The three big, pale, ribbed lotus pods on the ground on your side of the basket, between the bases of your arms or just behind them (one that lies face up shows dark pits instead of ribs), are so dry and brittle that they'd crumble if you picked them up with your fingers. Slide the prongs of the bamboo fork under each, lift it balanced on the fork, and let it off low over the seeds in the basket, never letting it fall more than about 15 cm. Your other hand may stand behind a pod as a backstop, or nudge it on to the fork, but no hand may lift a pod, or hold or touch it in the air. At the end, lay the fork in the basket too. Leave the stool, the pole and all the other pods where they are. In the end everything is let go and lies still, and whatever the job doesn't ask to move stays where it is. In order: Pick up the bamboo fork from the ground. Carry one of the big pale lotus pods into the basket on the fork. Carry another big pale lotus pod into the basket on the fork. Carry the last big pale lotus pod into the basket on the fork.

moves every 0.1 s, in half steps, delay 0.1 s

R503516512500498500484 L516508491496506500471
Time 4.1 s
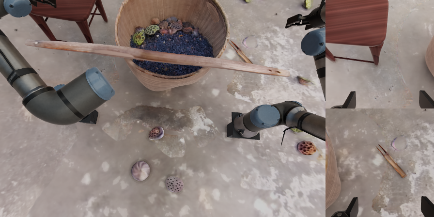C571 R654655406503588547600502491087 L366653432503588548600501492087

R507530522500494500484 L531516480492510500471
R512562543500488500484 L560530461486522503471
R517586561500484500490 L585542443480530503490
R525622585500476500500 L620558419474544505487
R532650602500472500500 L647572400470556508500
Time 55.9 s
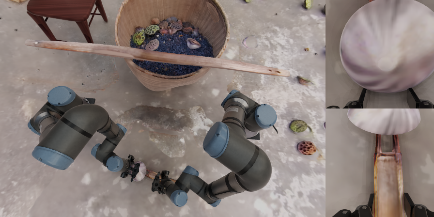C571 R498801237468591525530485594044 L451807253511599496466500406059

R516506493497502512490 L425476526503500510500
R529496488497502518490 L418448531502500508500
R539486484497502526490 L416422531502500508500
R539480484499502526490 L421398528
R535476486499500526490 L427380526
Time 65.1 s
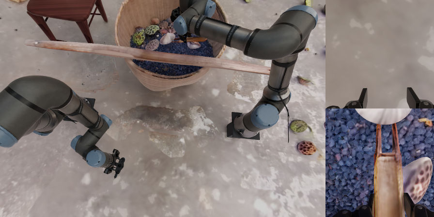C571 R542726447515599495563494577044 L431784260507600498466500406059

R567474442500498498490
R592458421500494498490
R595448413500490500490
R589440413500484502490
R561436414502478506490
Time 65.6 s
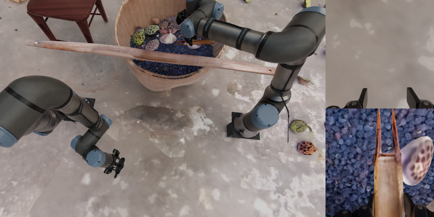C571 R552722438516598494561494579044 L431784260507600498466500406059

R535432416502472508490
R493432416505464516490
R457432416503460522490
R432448434499462526490
R419466450494466528490
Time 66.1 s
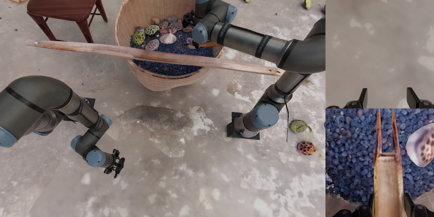C571 R556713426511599498549496587044 L431784260507600498466500406059

R409492477488470531490
R404514495484472531490
R399538516483472527490
R399560528485470525490
R412576531489472521490
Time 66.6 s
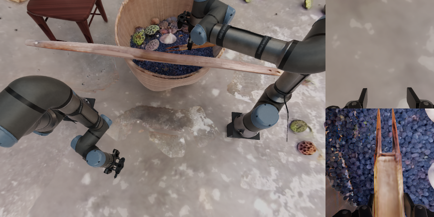C571 R542712422497600492534508594044 L431784260507600498466500406059

R424588530493476516490
R443594523497482512490
R457594518498486508490
R473588512498490506490
R484584507498494502490
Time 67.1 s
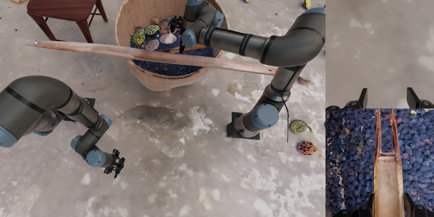C571 R531725426490599488522514597044 L431784260507600498466500406059

R496574502
R506566500
R512560497
R518558497
R518550497
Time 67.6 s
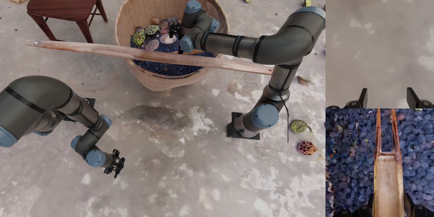C571 R530736427489599487520515597044 L431784260507600498466500406059

R516542497
R512528499
R508518500
R504510500
R502506500
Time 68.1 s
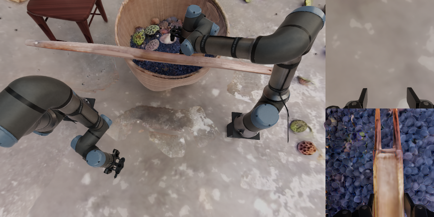C571 R532741427490599487520515597044 L431784260507600498466500406059

hold
hold
hold
hold
hold
R500498500500500500522
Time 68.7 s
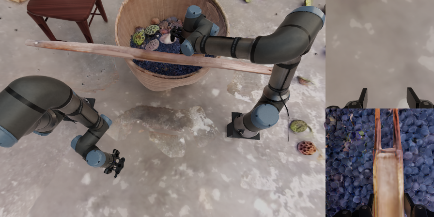C571 R532742427490599487520515597044 L431784260507600498466500406059

R500498500500500500522
R500498500500500500522
R500496500500500500522
R500482500500500500519
R500470500
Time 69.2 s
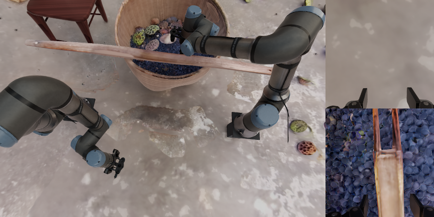C571 R533742426490599487520515597064 L431784260507600498466500406059

R500436502
R500410504
R502372504
R502342504
R502320502
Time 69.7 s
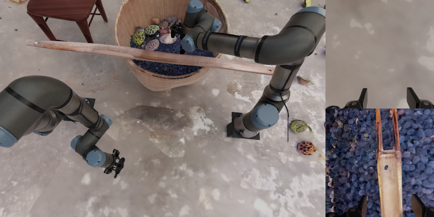C571 R533730427490599486520515597066 L431784260507600498466500406059

R502306502
R502298502
R502294502
R502316500
R502340500
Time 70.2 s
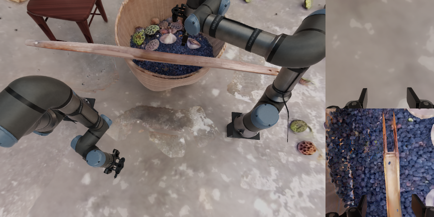C571 R533704427490599486520515597066 L431784260507600498466500406059

R502388500
R502428500
R500458500
R500478500
R500490500
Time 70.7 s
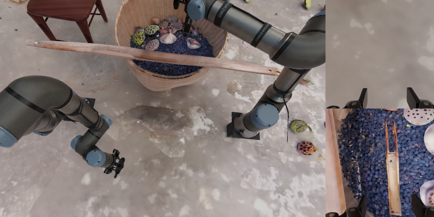C571 R533688427490599486520515597066 L431784260507600498466500406059

hold
hold
R500506500
R500506500
R500508500
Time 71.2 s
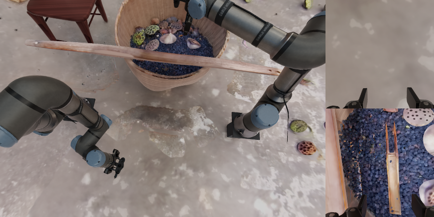C571 R533686427490599487520515597066 L431784260507600498466500406059

R500506500
hold
hold
hold
hold
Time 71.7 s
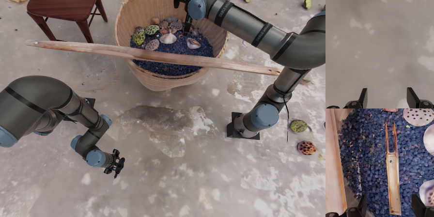C571 R533687427490599487520515597066 L431784260507600498466500406059

hold
hold
hold
hold
hold
